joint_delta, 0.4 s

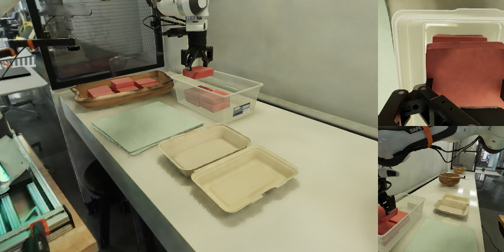R joints -23 57 44 -73 -40 113 119, 734 77 128, -3 1 -100, 99 -10 -3, 78. Camera 25 -689 409, 58 68 -45, 75 -66 -5

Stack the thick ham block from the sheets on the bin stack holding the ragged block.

R511528478499479544506460
